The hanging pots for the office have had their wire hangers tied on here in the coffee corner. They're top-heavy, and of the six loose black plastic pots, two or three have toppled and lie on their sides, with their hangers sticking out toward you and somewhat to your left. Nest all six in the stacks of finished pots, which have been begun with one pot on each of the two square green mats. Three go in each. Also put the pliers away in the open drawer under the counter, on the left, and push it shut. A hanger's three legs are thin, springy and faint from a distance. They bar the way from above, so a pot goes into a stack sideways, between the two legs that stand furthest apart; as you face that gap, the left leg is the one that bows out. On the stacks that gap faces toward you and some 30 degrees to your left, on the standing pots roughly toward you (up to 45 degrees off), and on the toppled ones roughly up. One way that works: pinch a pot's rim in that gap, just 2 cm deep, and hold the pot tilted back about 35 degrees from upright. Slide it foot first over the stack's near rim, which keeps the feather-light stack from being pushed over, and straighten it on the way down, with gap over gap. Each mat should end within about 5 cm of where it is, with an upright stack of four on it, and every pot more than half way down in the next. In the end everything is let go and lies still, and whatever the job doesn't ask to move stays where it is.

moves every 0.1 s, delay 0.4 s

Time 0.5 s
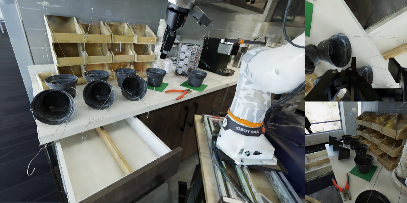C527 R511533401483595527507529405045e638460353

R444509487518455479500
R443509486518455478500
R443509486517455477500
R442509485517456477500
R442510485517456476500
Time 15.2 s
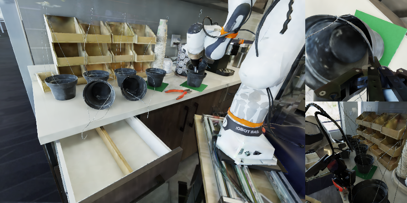C527 R584571498534578553486560421001e592447383

R501501499490500506498
R500501499491500506498
R500502499491500506498
R499502499491501506498
R498503499491501507498
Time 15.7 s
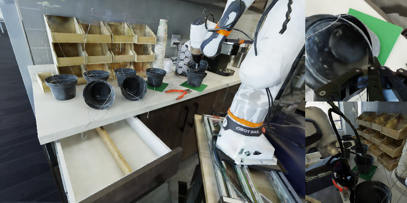C527 R585570499528586543481549415001e592447383

R498503499490502507498
R498504499490502507498
R497505499490503507498
R496506498489504507498
R494506498489506507498
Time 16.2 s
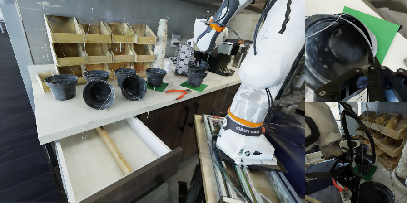C527 R586569501520591536475540412001e592447383

R492508499489510507498
R489511499490514508498
R487515499491516506498
R485519498492516505498
R486521496493515503498
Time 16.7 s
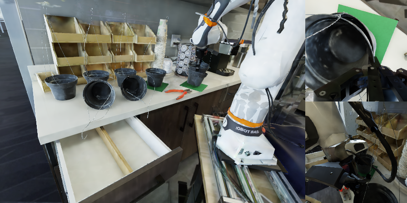C527 R587569503513595528465531412001e590448386

R486522494494514502498
R489520492494511501498
R492520490494509500498
R495520488493507500498
R496519487493505500498
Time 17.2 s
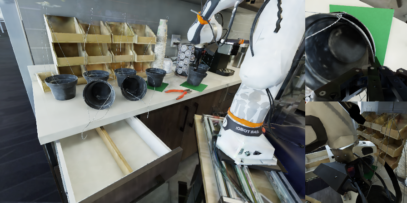C527 R584571507512596524448527419002e585449390

R497519486493504500498
R498519486493503500498
R498519485493503500498
R498519485493503500498
R499519485493503500498
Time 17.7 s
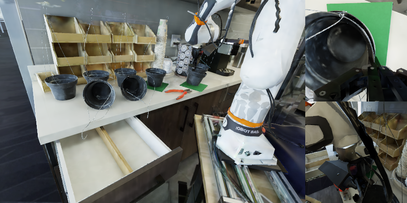C527 R582572508513596524443527422002e583450392

R499518485493502500498
R496517488493503498498
R492515490493503495498
R489513493494503493498
R487512496494504491498
R487513498495506493498
R488513501495508495498
R491514501496509499498
R494516500496510501498
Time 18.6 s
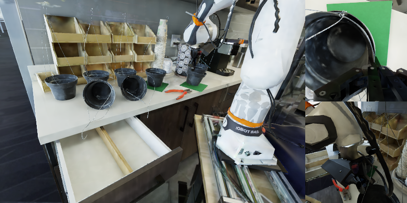C527 R580572509518596522442529424002e580451394

R496517499497510503498
R498518498496510504498
R500518496496508502498
R501518494496506501498
R502517492495504501498
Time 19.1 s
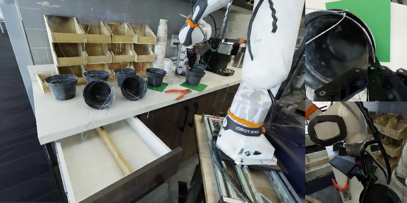C527 R577573512520596521436529429002e576453396

R503517491495503500498
R503517491495503500498
R503517491495503500498
R503517491495503500498
R503517490495502500498
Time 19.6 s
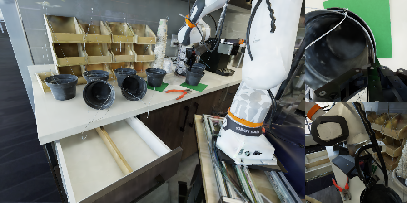C527 R577573513519596521432529432002e575454397

R501509495497501500538
R500500500500500500538
R499500500500500500535
R497499500500500500526
R496499498499500500517
R496500497499500500508
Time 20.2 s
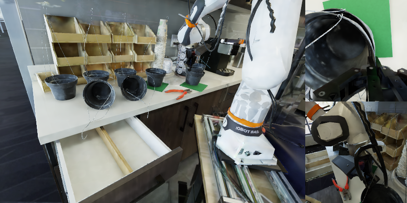C527 R577574514520596521432529433014e575454397

R496500496
R496501495
R496501495
R496501495
R496501495
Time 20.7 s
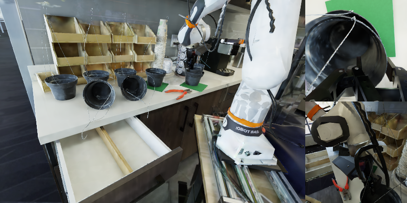C527 R578573515520595523432530433040e575454397

R497501496
R499501496
R500501497
R501500498
hold
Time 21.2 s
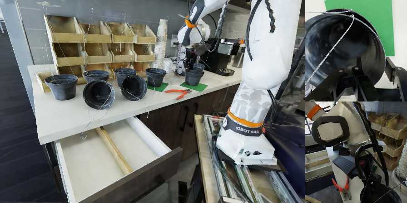C527 R576573514520595523432530433040e574454397

hold
hold
hold
R501500496499496497492
R502501493499492493492
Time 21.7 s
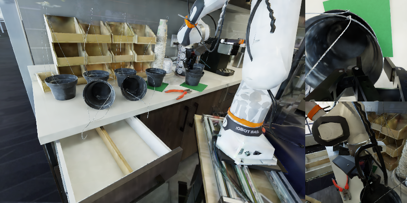C527 R576574514520596522432529433040e574454397

R502501489498488489493
R502502486498486487500
R503502484498483488500
R505502484497481489500
R508500486496479493500
R509498487496478497500
R508496490496479500500
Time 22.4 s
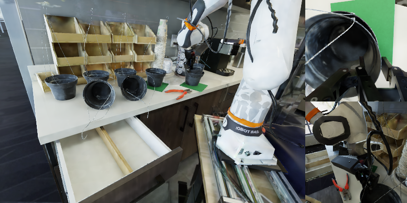C527 R578574512530593523447536424032e574454396

R507495492497481502500
R504496494498487503468
R501497496500491503468
R499497498501494503471
R498498498501495503481
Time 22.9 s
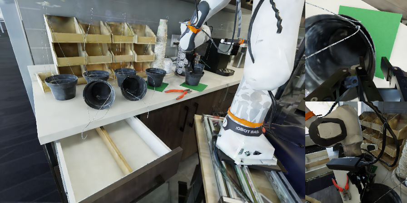C527 R581575508533591524468535412032e575453395

R498498499501496503491
R498499499501496503500
R498499498501497502500
R497500498500498502500
R497500499
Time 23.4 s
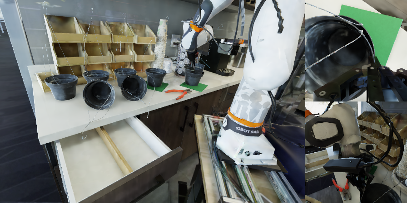C527 R582574507531592525472534410002e577452393

R497500500
R498500500
hold
hold
hold
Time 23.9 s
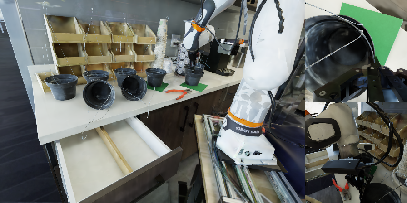C527 R582574507529592526474534410002e579451393

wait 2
R500501501498501501498
R500501501497501501498
R500501502495501501498
R500501502494501501498
R500503502492501501498
R501503504492501500498
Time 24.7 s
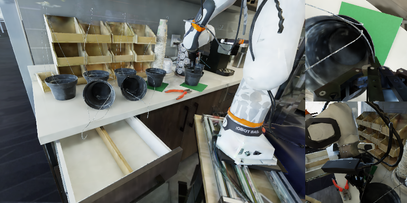C527 R581574507527593526473533410002e579451393

R503504506492501499498
R503504507492501499498
R504506506493501500498
R504507506494501501498
R505509506496502502498
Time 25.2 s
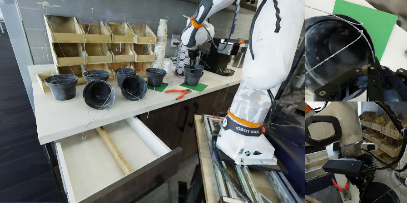C527 R581574506523595519471525408002e579451394

R505510505498502503498
R505510505499502504498
R505511505500502504498
R504511505500501505498
R504512505501501505498
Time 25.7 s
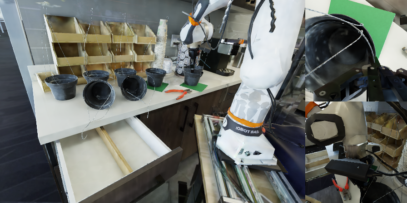C527 R580574507518597514469519407002e579452395

R504513505502501505498
R504514504502501505498
R504514503502502505498
R504514502502502506498
R504515503502503505498
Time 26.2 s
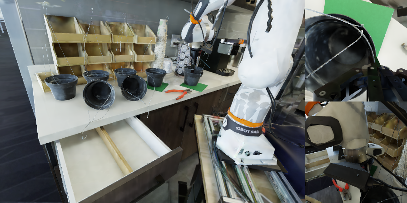C527 R580575508510599513465516408002e580452396

R505517502502503505498
R505518502501503503498
R505518502501503502498
R505518501
R505518501
